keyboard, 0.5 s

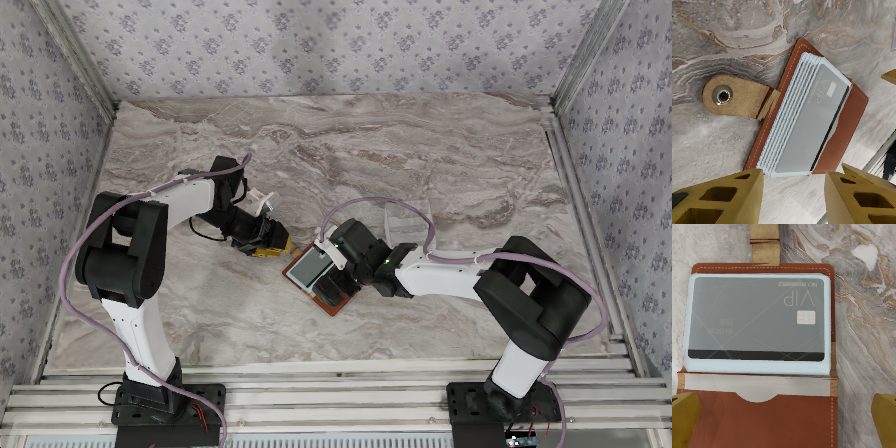R -3 930 421, -42 83 37, 66 0 75, 90. L -121 913 461, 69 71 -15, 70 -70 -13, 29. Camera 970, -1 87 50, 100 1 0

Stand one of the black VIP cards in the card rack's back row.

R> a1 L> x1
